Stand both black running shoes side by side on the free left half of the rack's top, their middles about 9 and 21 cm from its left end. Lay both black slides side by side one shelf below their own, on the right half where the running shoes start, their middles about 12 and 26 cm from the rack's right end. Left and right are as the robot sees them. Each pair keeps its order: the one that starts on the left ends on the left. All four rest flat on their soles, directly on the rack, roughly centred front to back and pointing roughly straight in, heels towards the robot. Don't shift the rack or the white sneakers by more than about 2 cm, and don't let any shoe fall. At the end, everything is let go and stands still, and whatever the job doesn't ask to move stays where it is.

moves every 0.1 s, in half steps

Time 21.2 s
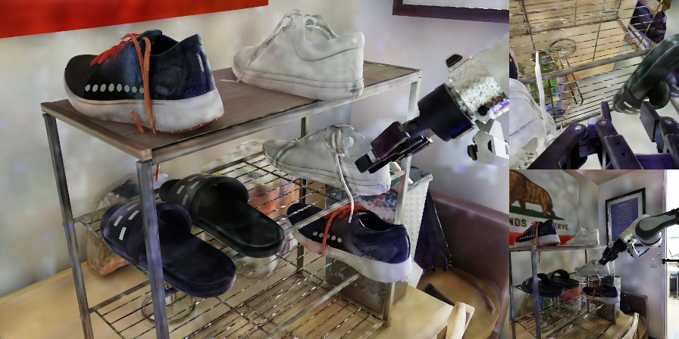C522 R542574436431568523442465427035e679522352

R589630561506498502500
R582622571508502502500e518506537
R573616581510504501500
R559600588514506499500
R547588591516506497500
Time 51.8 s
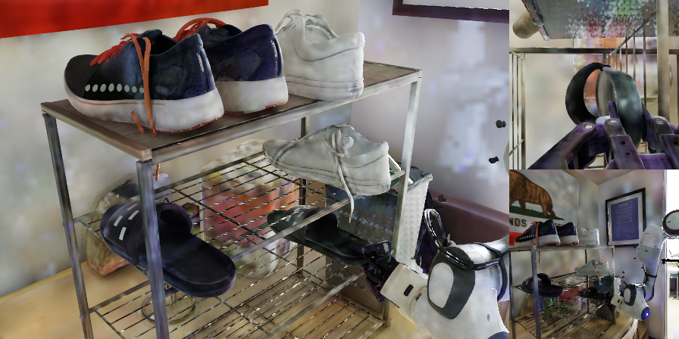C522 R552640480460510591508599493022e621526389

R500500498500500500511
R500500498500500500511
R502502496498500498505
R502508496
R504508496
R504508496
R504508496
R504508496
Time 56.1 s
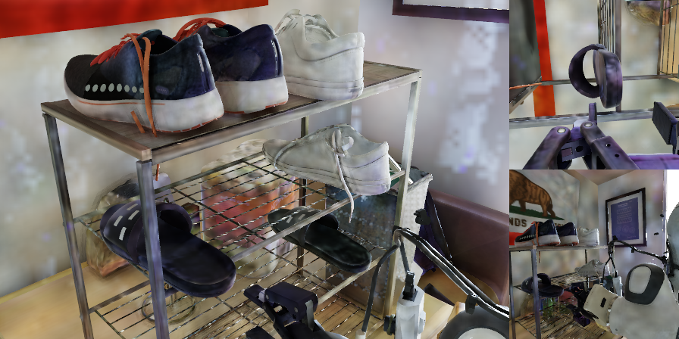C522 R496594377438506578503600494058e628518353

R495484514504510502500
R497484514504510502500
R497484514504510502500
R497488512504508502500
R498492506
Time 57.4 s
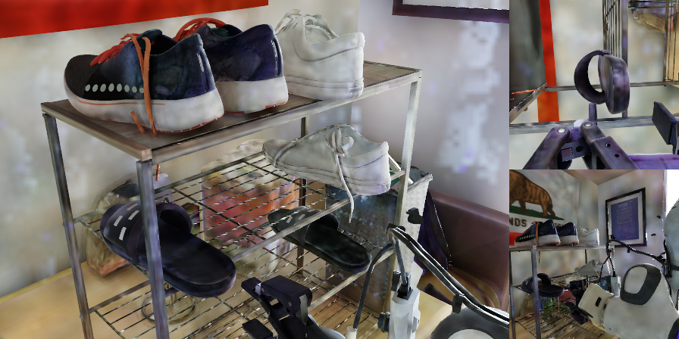C522 R495592379441504581501600496058e626518354

R448508559
R433512574
R431516574
R432520566
R443518547498494496500
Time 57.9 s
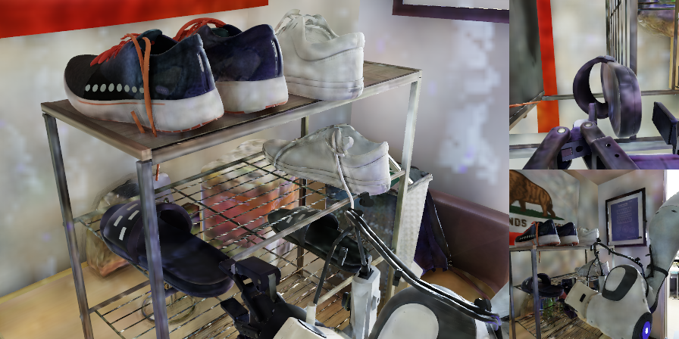C522 R486593391443503582500600497058e619520359

R454514531498494498500
R469508518498494498500
R477504509498494498500
R484502505498494498500
R488502505500494498500
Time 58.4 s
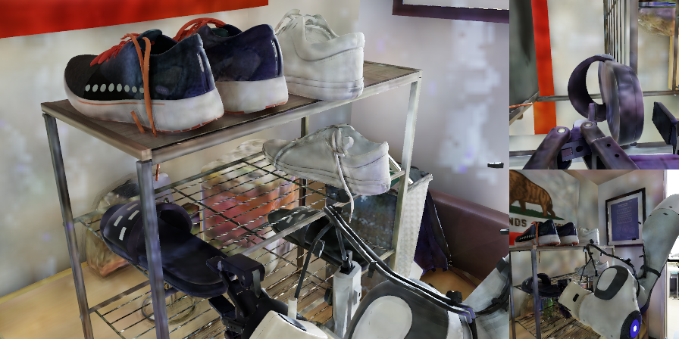C522 R483594393443503582501600497058e615522361

R490504505500494498460
R490504505500494498460
R492504508498494500460
R494504506498496500460
R498502504500498500464
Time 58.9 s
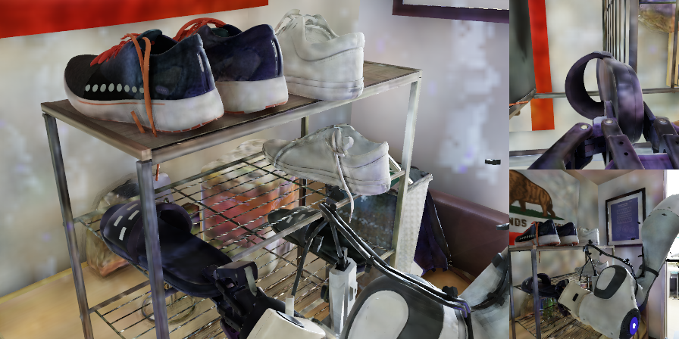C522 R482595394441504581502600496025e615522362

R500498500500498502473
R500498498500500502478
R500498498500500502478
R500498498500500502478
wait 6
R506492496
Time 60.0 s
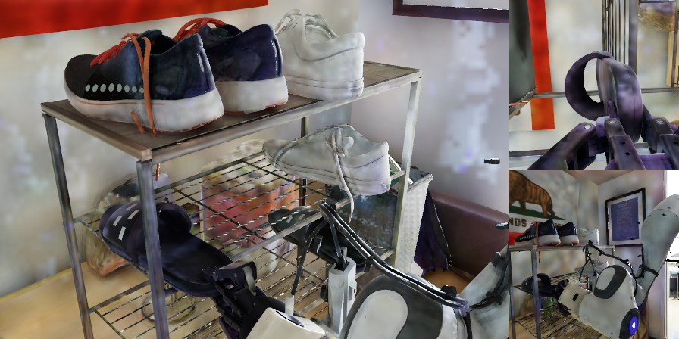C522 R481595394441504581502600496022e615522362

R510488495502500502490
R516480493504500504490
R520472493506500506490
R520472493506500504490
R522474495506500504490
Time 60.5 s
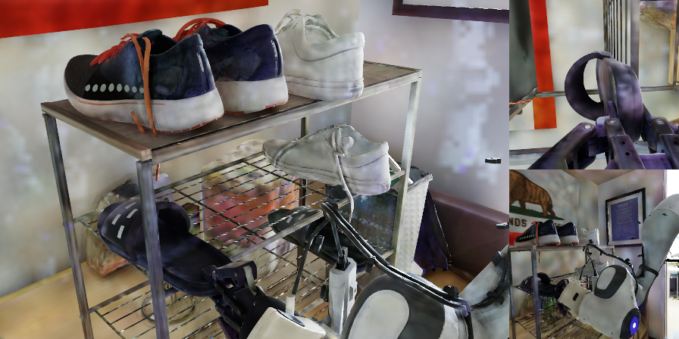C522 R481594394441504580501600496022e616522362

R522476497506502504490
R522480497506502502490
R522482497506502502490
R522482497506502502490
R518482497
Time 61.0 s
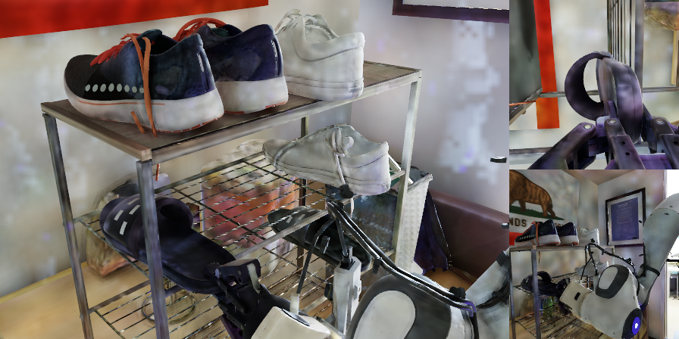C522 R483592394441502581500600498022e617521361

R514486499
R508492498
R504500500
R502504502
R498506502
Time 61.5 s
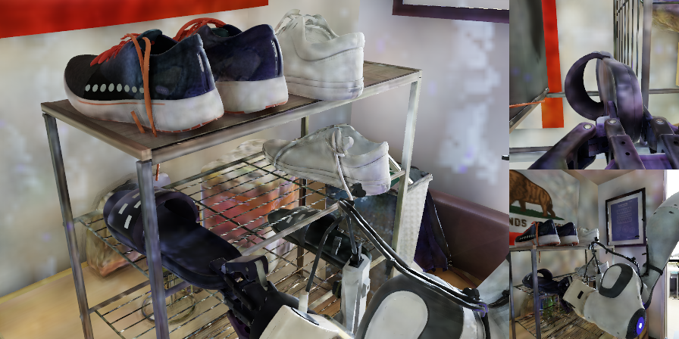C522 R484591393441500581499600499022e619520360

R498504502
R498504502
R498504502
R512500495500504500490
R525496485500508502490
R556488467502514504490
R583482451506520506490
R618478433508528508490
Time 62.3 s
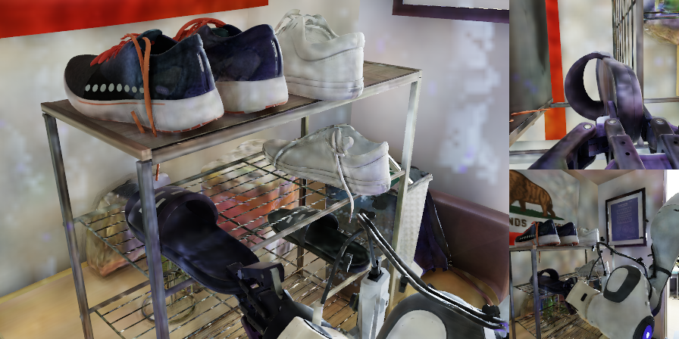C522 R490590391447499585497600499022e619520358

R643476422508532508490
R659488421506534506490
R665498428504536506490
R666516444504536504490
R665530458502536502490
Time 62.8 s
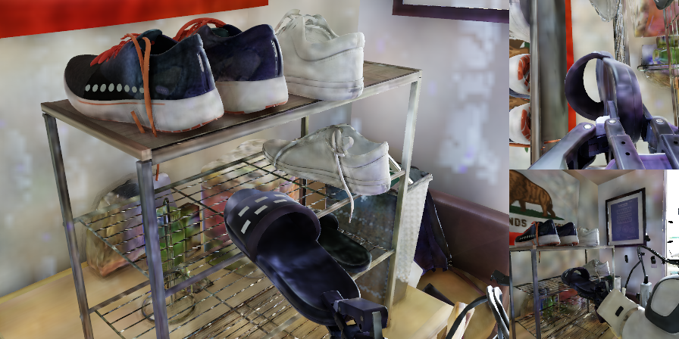C522 R520590375469495595493600503022e625519350

R647548481500532500490
R632560498498528498490
R605572524496522496490
R586580543494516496490
R562590572492508494490
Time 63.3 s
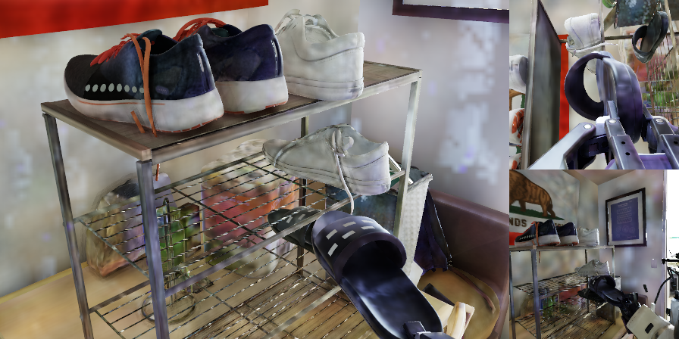C522 R547602376488496599495600503022e626519348

R545600593490502493490
R517604623488494491490
R496598642490486491490
R469586656492478492490
R454576662494472494490
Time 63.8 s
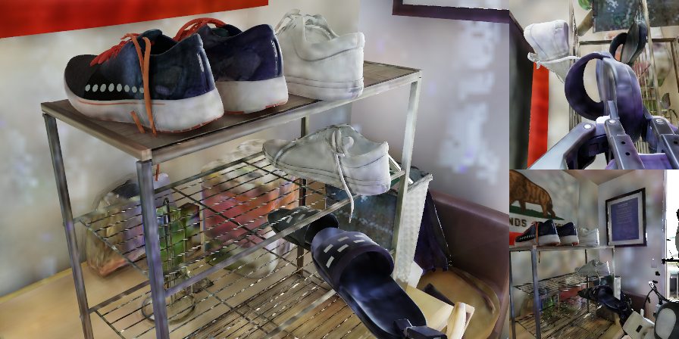C522 R549619400482501598499600499022e624519353

R442568659494468494490
R437564655492466494490
R435560646492464492490
R435558642490464491490
R440556629490468491490
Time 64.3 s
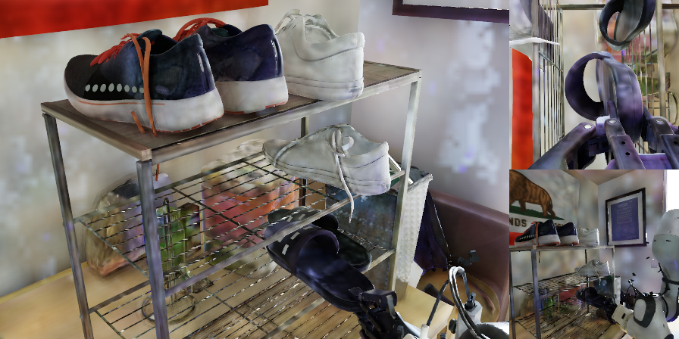C522 R538628429461503592502600498022e621520364

R445554617490474493490
R448550599490478493490
R449548585490482493490
R454546573490484495490
R458544566490488495490
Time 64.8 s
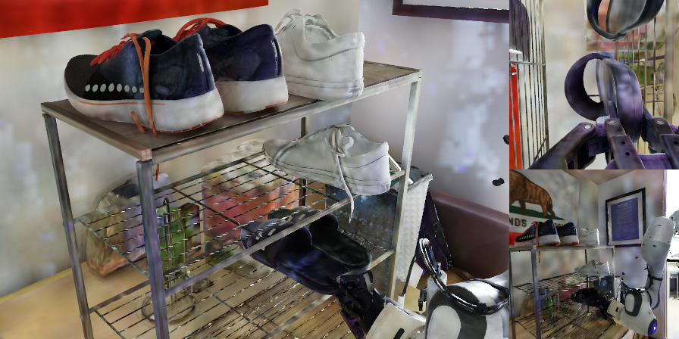C522 R532633447450507586505600495022e618522374

R462542558492490496490
R467540554492490496490
R471538546492492496490
R476536541492494496490
R480530529494494496490
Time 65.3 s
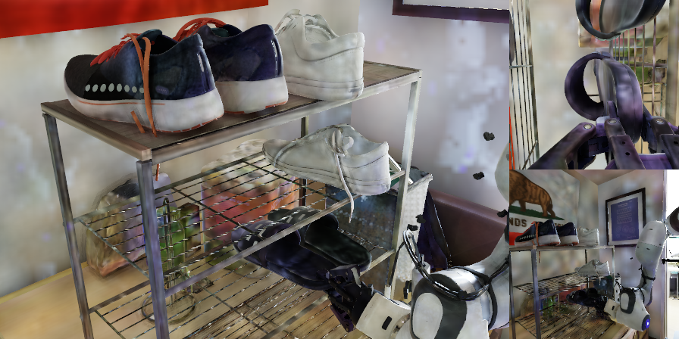C522 R529637454447509584506600493022e615524379

R483524519494496496490
R487520513496496496490
R489518511496496498490
R491516510496496498490
R491516512496496498490
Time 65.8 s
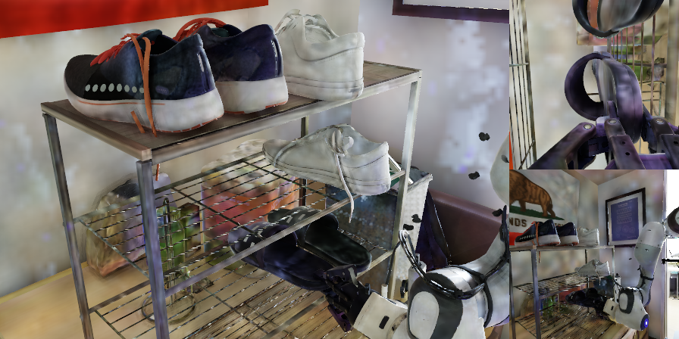C522 R527638455446510584507600493022e615525380

R493516512
R496512508
R496508504
hold
hold
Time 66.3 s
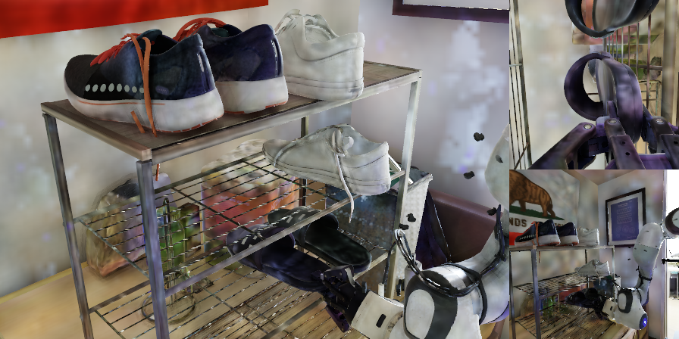C522 R527640457445511583507599492022e614526382

hold
hold
hold
R500500496500500498514
R500500496500500498511
R500500496500500498511
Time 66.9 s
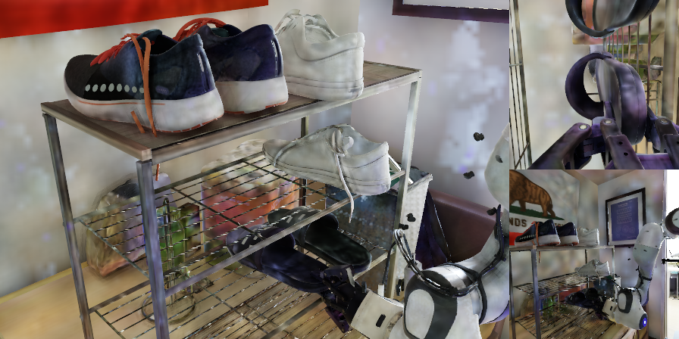C522 R526639457445511583507599492031e614526382

hold
R504504496
R504504496
R504504496
R504504496
R504504496
R504504496
R504504496
R515504485
R526502473
